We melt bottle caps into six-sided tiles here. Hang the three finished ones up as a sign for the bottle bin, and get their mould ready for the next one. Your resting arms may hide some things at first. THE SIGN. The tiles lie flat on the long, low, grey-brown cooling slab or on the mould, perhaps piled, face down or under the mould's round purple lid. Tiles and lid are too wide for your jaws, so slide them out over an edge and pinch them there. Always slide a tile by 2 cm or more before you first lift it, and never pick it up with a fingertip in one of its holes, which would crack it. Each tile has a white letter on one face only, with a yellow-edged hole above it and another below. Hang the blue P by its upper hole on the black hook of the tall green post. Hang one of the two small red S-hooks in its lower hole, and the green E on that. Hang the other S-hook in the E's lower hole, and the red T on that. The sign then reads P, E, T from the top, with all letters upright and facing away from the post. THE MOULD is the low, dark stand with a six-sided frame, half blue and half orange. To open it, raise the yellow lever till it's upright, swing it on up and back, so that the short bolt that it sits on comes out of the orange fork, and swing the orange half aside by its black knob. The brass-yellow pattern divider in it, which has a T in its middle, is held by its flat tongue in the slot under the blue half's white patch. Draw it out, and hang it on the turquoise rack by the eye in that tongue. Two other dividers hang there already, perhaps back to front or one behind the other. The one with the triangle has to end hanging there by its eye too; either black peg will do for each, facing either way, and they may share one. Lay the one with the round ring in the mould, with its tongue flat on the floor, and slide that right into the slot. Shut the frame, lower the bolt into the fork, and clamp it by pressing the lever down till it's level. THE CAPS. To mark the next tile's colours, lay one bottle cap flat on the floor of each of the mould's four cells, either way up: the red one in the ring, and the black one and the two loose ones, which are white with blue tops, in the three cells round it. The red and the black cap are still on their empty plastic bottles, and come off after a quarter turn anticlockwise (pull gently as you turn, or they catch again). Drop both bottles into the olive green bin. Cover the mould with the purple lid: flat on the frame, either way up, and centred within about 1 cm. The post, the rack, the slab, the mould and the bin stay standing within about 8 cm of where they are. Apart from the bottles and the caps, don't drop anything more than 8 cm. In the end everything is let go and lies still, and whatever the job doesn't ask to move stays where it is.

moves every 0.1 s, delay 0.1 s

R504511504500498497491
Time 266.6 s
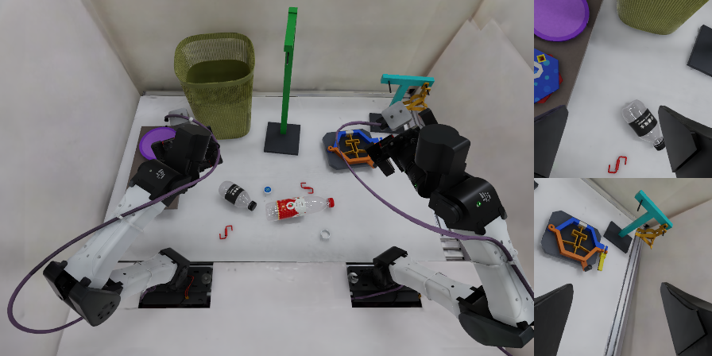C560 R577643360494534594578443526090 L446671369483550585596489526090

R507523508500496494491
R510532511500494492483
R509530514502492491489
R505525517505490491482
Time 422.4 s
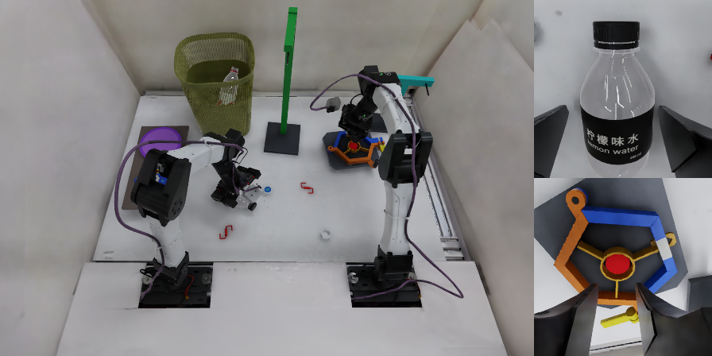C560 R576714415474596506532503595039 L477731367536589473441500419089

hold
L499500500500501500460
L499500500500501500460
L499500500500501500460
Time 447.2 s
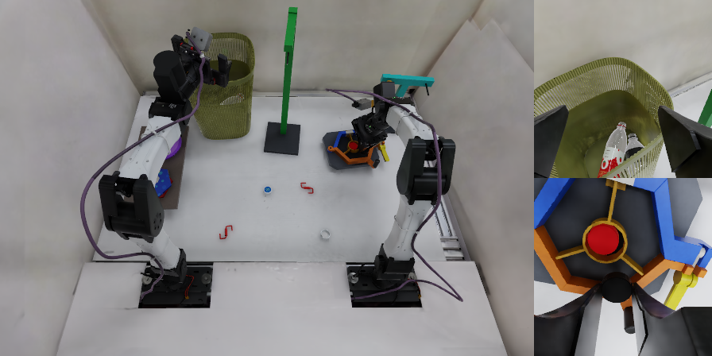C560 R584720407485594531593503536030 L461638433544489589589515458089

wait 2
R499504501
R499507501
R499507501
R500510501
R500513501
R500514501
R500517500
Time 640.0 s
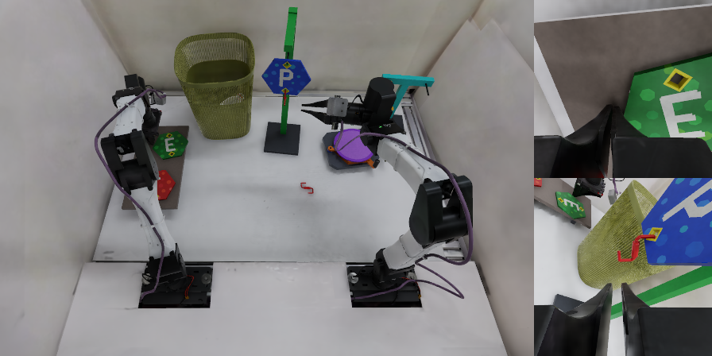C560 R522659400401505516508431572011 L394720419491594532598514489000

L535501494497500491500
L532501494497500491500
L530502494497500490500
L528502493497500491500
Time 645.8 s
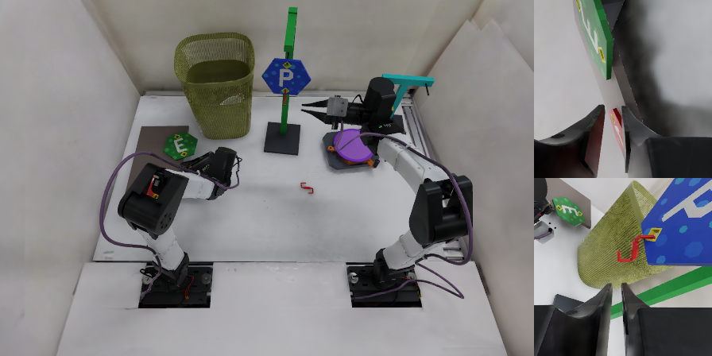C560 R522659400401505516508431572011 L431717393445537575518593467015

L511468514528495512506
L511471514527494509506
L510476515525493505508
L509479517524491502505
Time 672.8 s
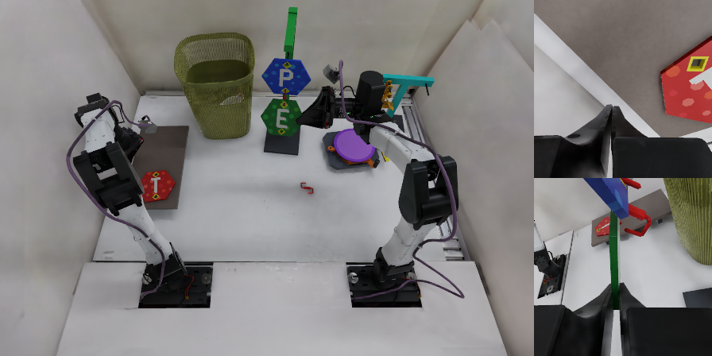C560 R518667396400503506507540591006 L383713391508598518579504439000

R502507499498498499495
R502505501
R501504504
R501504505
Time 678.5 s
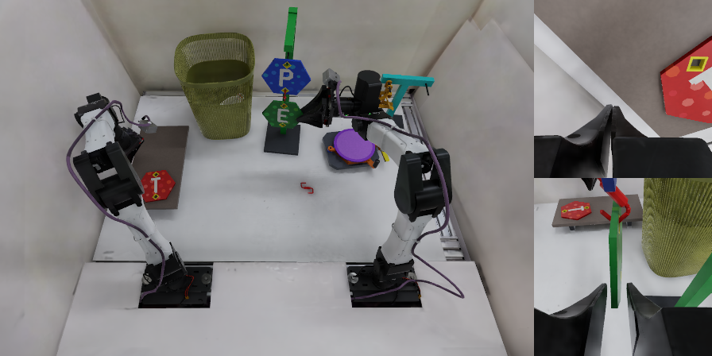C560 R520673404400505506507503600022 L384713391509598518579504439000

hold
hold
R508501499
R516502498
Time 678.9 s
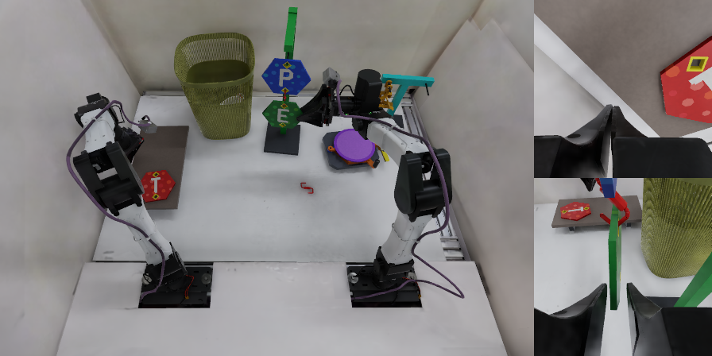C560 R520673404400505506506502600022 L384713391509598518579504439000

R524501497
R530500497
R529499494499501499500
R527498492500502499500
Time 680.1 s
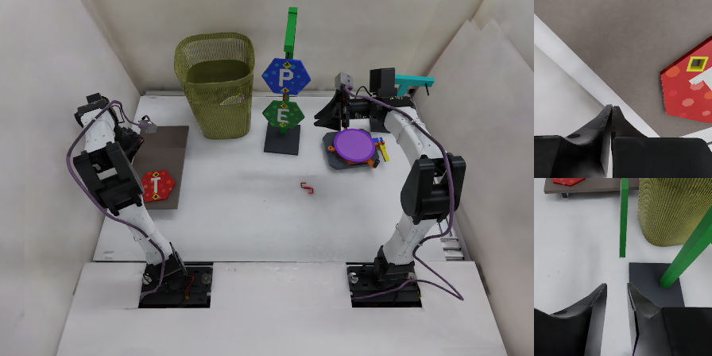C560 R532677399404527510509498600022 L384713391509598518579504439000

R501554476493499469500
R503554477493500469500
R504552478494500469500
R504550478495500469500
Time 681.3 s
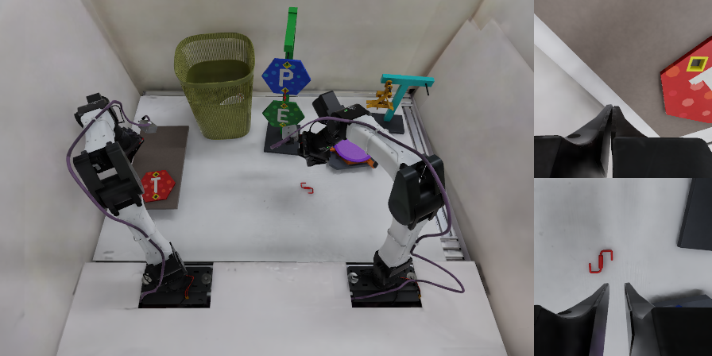C560 R530707381453588503501498600017 L384713391509598518579504439000

R513554475493504466500
R515551475494504467500
R515540481495504474500
R516535484496504478500
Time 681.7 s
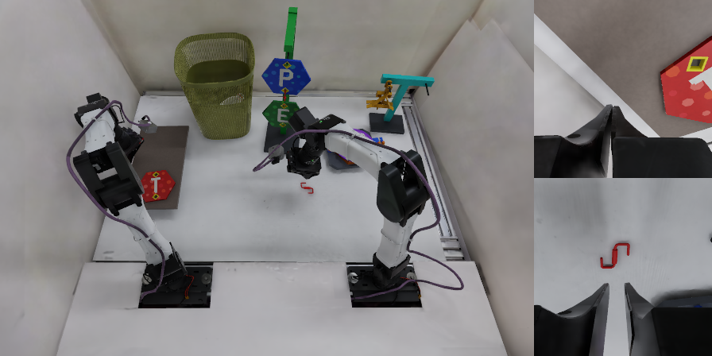C560 R530718375478598499500501600017 L384713391509598518579504439000

R516532487497504482500
R514532486497504483500
R511530486496503486500
R509527489497503489500
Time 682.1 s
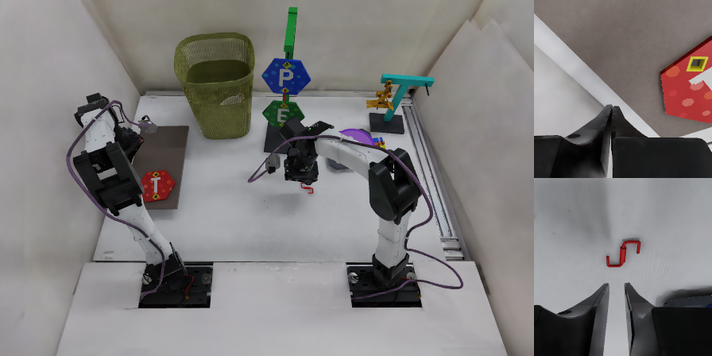C560 R532723373489599499501501600017 L384713391509598518579504439000

R509525492497503492500
R509524493497503494500
R507525494497502494500
R506526494498502495500
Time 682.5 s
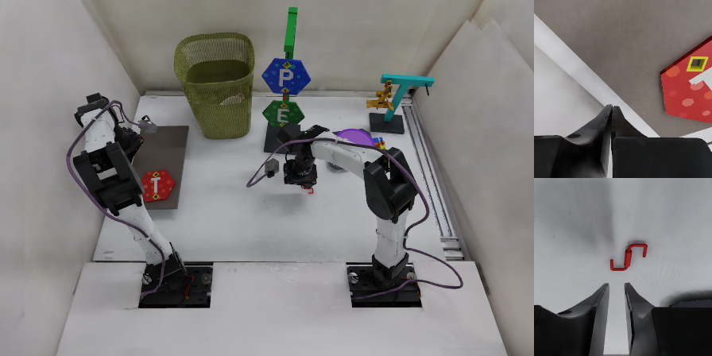C560 R533725373491600498502502600017 L384713391509598518579504439000

R506526494498502495500
R507523494498502495500
R506519495498502495500
R506517495498502495500
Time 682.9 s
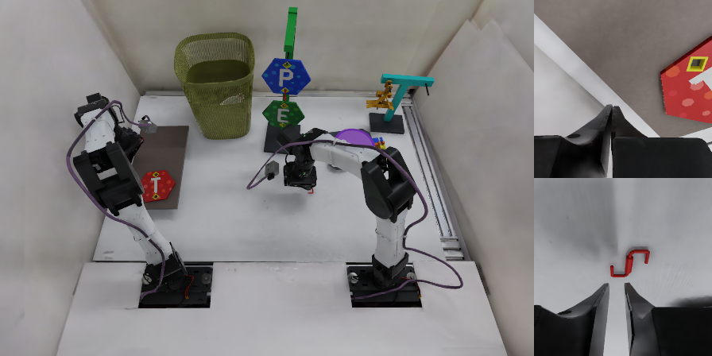C560 R533728373492600498502502600017 L384713391509598518579504439000

R506516494498502495500
R507516493497502495500
R507516493497502495500
R506514493497502495500
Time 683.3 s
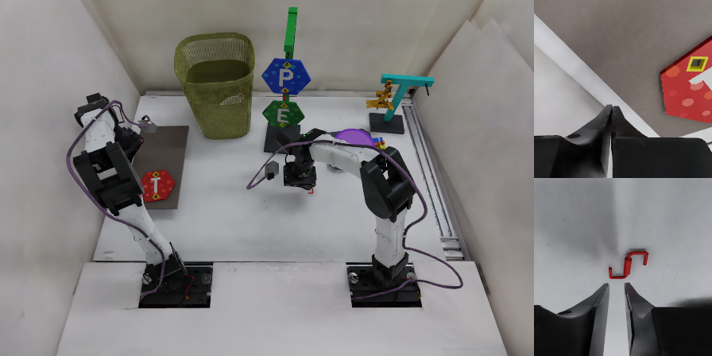C560 R533730372493600498503503600017 L384713391509598518579504439000

R504509495498501497500
R501503498
hold
hold
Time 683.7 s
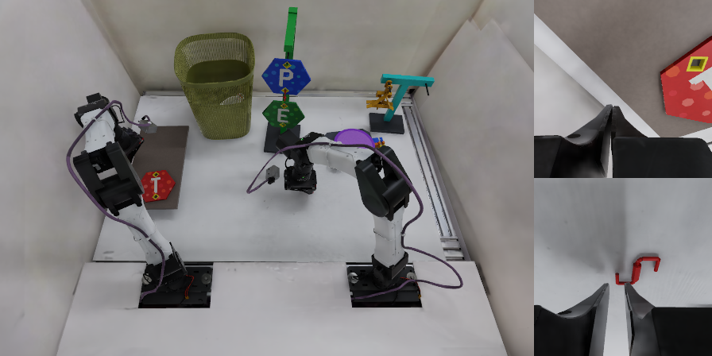C560 R534732371496600496504504600017 L384713391509598518579504439000

R500498500
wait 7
R499502501501502500500
R499505501501503500500
R499506501501504500500
R499505501501503500500
R499503502
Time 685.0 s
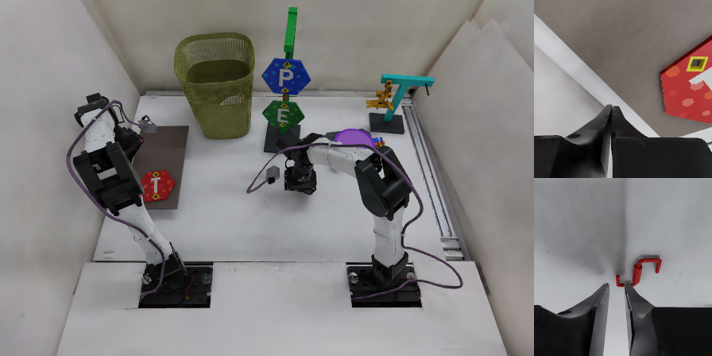C560 R535733371496600496506504600017 L384713391509598518579504439000

R499505502
R499506501
R499508501
R500509501
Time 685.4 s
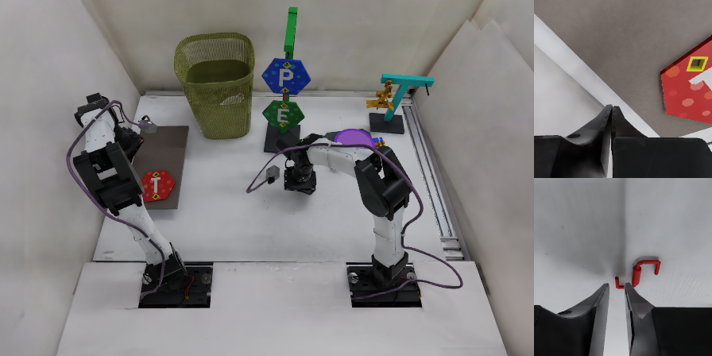C560 R534734371495600497507504600017 L384713391509598518579504439000

R500509501
R500510501
R500510501
R500508501
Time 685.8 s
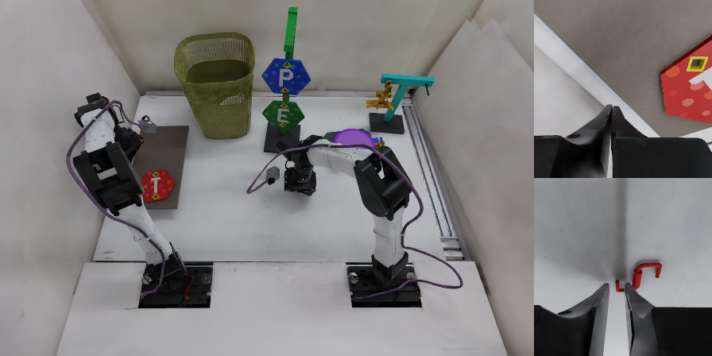C560 R534735371495600497507503600017 L384713391509598518579504439000

R500507501
R500507501
R500507500
R501507500
R500506500
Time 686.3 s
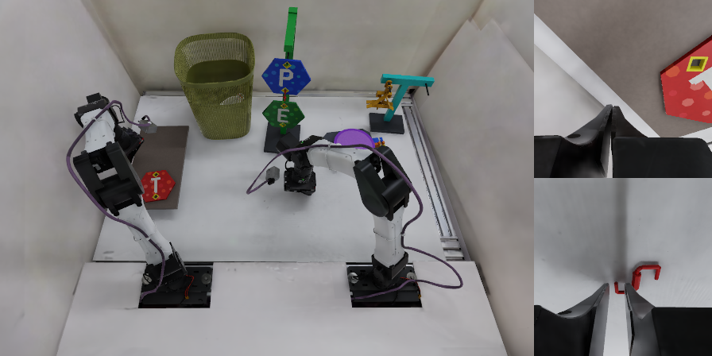C560 R534736371495600497507503600017 L384713391509598518579504439000

R500504500
hold
hold
hold
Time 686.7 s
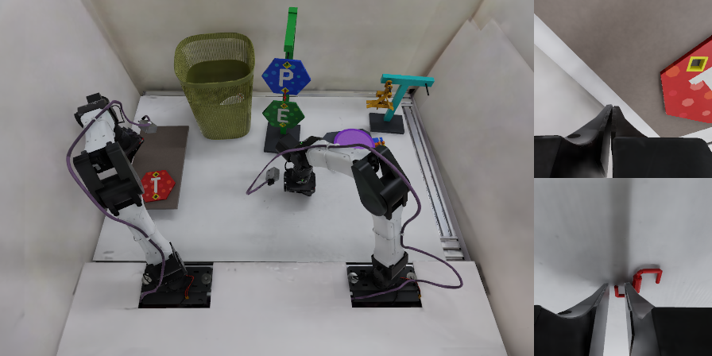C560 R534736371496600497508503600017 L384713391509598518579504439000

R500501500499500500483
R500501500499500500483
R500501499499500500490
hold
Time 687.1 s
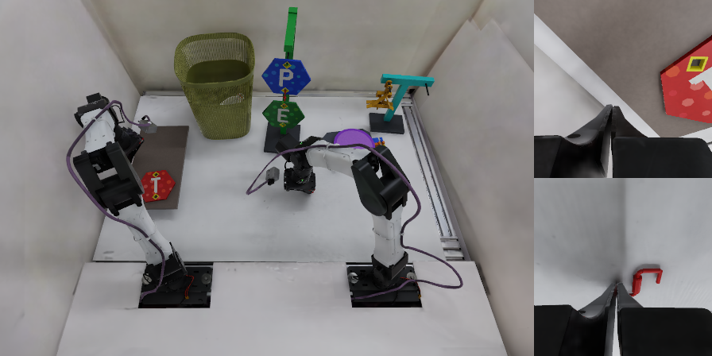C560 R535736372496600498508502600003 L384713391509598518579504439000

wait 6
R500494499
R500487499
R500480499
R499473500
R498469502
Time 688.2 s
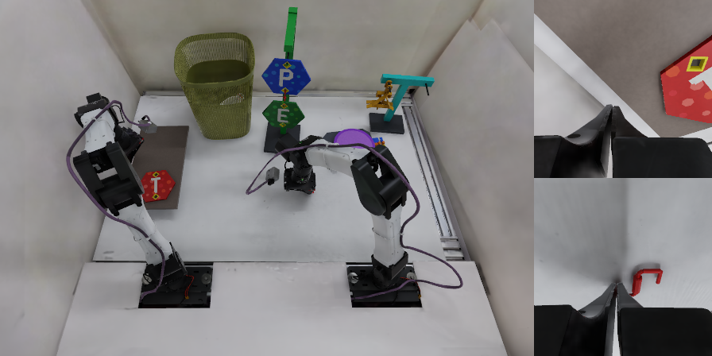C560 R535735371497600496508504600003 L384713391509598518579504439000

R498467502
R494466504507497508498
R491466506512493513498
R487463509517490519498
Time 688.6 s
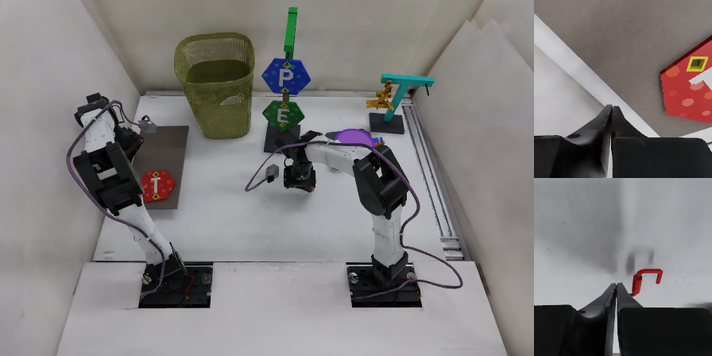C560 R534731371496600495507505600003 L384713391509598518579504439000

R484462511521487522498
R479463516523486524498
R478465519524486524498
R477466521524485524498
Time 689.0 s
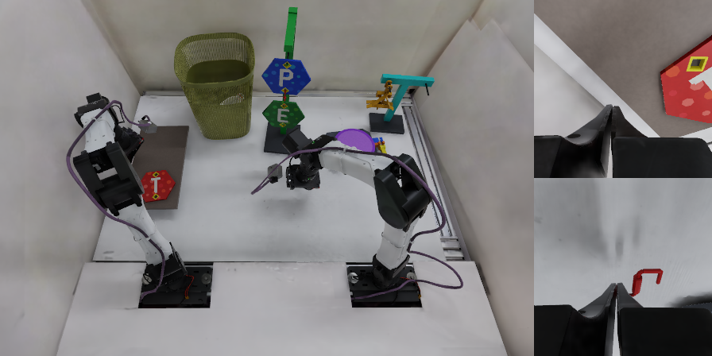C560 R532725371480598507497492600003 L384713391509598518579504439000

R476465521525485525498
R475462521526485525498
R476460522526486526498
R476458523527486526498
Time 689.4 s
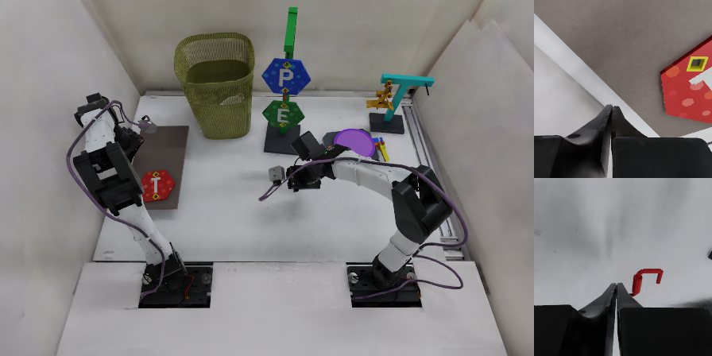C560 R527722372461590518487476596003 L384713391509598518579504439000

R476457523527486526498
R476456522527485526498
R475453521527485527498
R475451520528485527498
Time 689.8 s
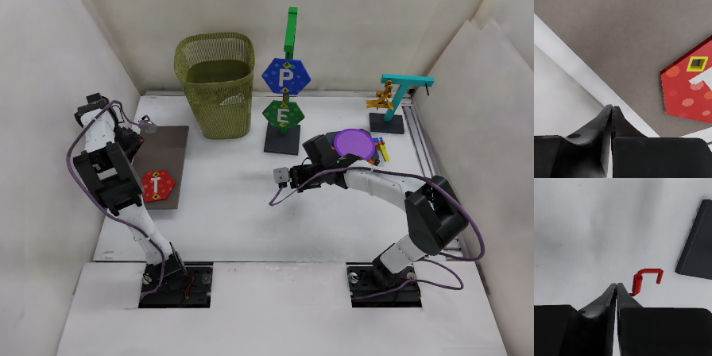C560 R523718375443578525483459590003 L384713391509598518579504439000

R475450519528485527498
R476448518529485527498
R476446517530485527498
R478445516530485527498
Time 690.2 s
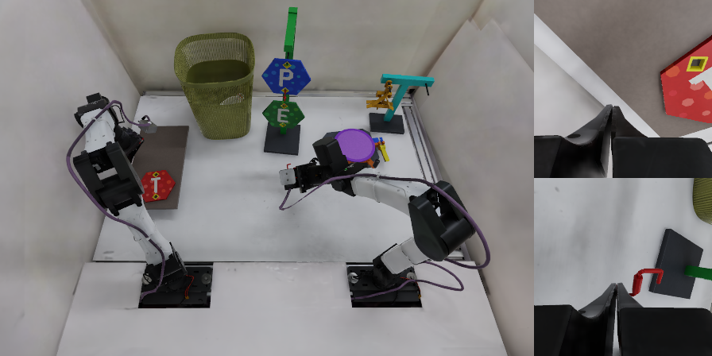C560 R518714378426562528483443580003 L384713391509598518579504439000

R478442515531485527498
R479440515531485528498
R480443513531485527498
R482449511529486525498
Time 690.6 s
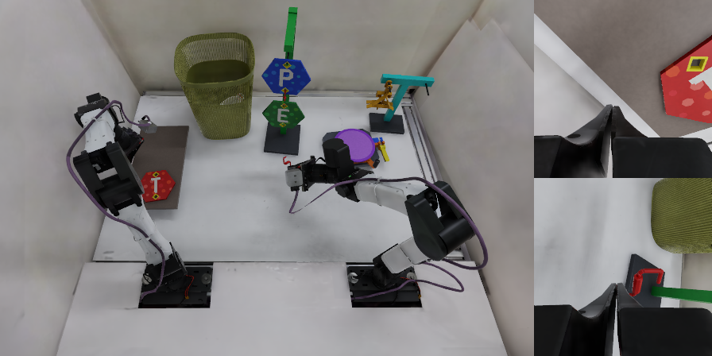C560 R513707382412539528489426567003 L384713391509598518579504439000

R485452508527487523498
R487452506525488521498
R490451506524490520498
R492455505522491518498
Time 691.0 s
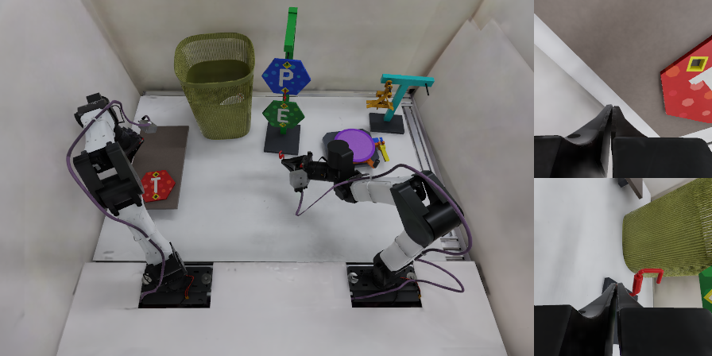C560 R509703384405523523494417555003 L384713391509598518579504439000

R494458504520492517498
R498462510517494515498
R501463517515496513498
R503464523514498510498
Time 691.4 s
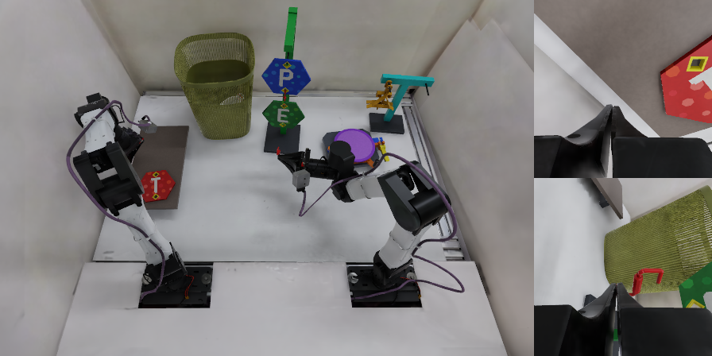C560 R506700386402509517500412547003 L384713391509598518579504439000

R503464524513499508498
R503466520512499506498
R503471515510500505498
R504475513508500504498
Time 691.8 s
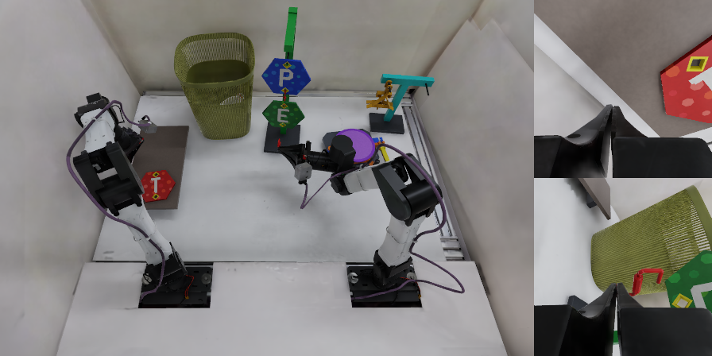C560 R506697392401505516503410543003 L384713391509598518579504439000

R504477512508501504498
R505478513507501504498
R505479514507501504498
R505479514508501504498
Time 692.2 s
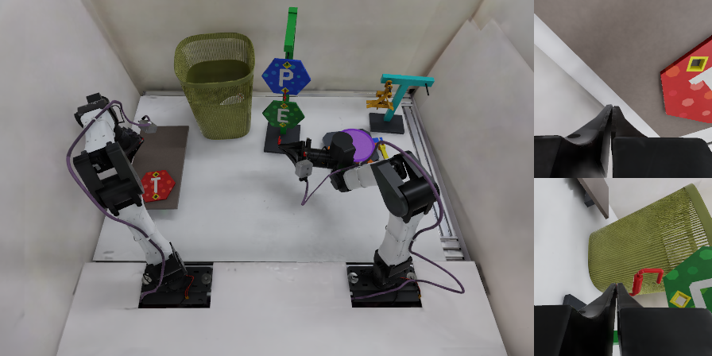C560 R507697395401505515502410543003 L384713391509598518579504439000

R505477512508502504498
R504476509508502504498
R503475506508502504498
R503475506508501504498
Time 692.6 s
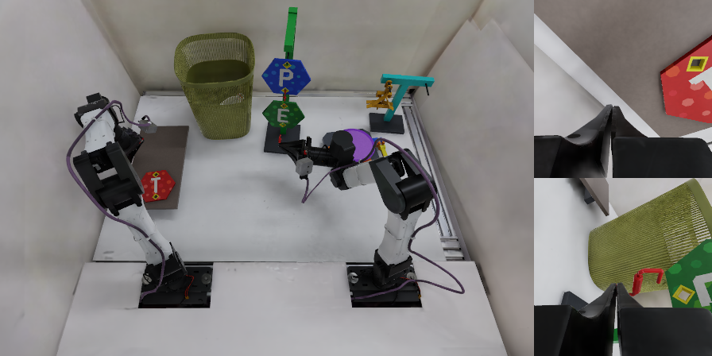C560 R507698396401504515503410543003 L384713391509598518579504439000

R503475506508501504498
R503475506508502504498
R503478505507502503498
R503483503505501502498
R502487501504501501498
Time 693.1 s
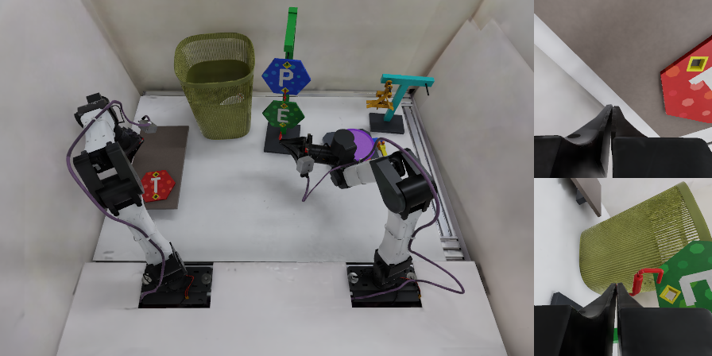C560 R507695397401502516505408540003 L384713391509598518579504439000

R501489500503501501498
R500491499
R500495499
hold
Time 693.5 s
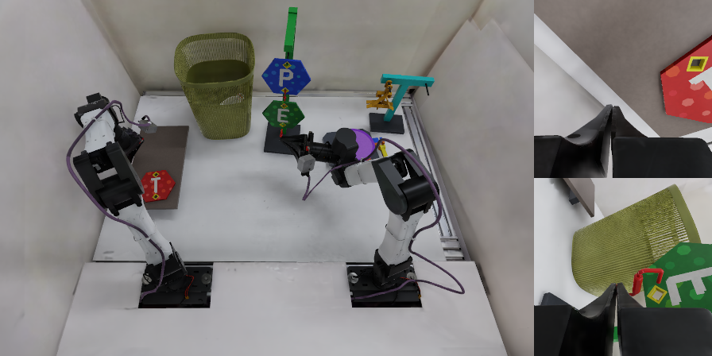C560 R508692398401500516506407537003 L384713391509598518579504439000

R500502500
R499503500
R500503500
R500503500
R501503501
R500503501
R500503501
R500503501
R501503501
R500503500
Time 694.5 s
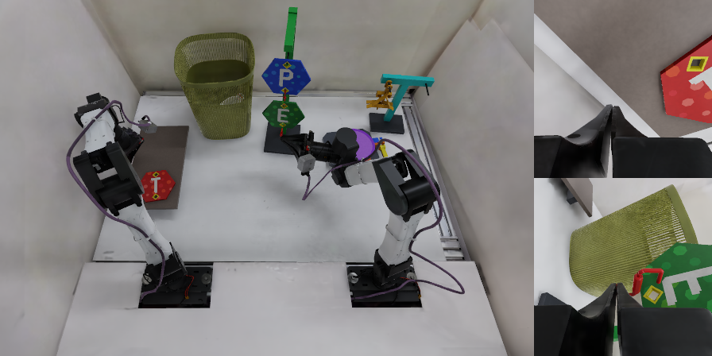C560 R508691398401500517506407536003 L384713391509598518579504439000

R500503500
R500503502500498499498
R501504506
R501504508500496499498
R500504510501495499498
R500507508500495498498
R499511506499494498498
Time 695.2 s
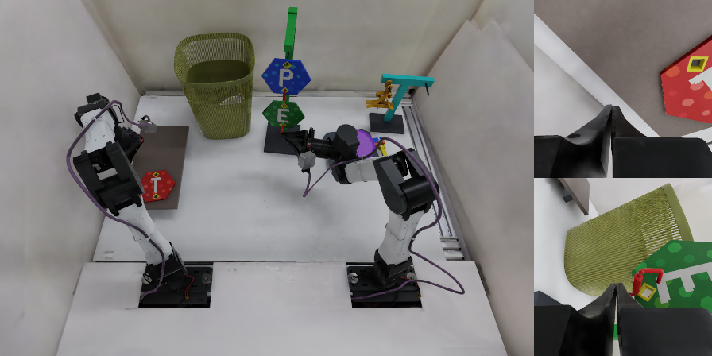C560 R509690401401500516506406535003 L384713391509598518579504439000

R499511505499494498498
R499510505499494498498
R499510503499495498498
R499508500499496498498
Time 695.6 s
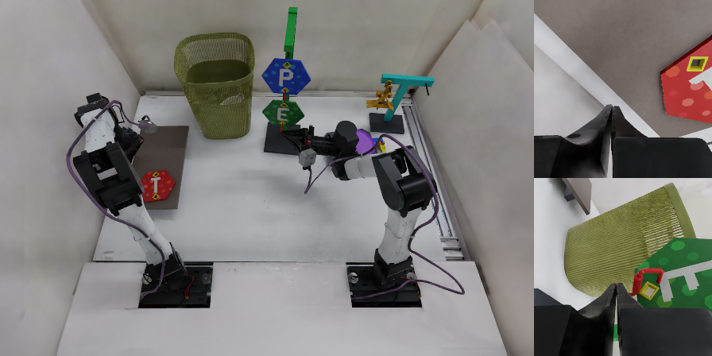C560 R509691403401501514504406535003 L384713391509598518579504439000

R498508499499496499498
R499508499499497499498
R499506499499497499498
R499506500
